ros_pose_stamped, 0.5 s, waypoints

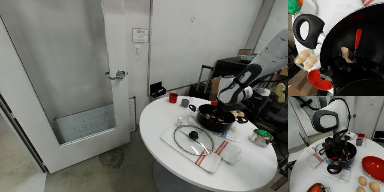R 563 -160 48, -10 -11 -99, 52 84 -15, 32. Camera 344 731 605, 71 -53 -47, -59 -81 3
pose: {position: {x: 0.5630, y: -0.1604, z: 0.0484}, orientation: {x: -0.276, y: -0.958, z: 0.070, w: 0.035}}
gripper: {position: 0.0324}

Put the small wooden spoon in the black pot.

pose: {position: {x: 0.5694, y: -0.1544, z: 0.0275}, orientation: {x: -0.284, y: -0.957, z: 0.060, w: 0.021}}
gripper: {position: 0.0001}
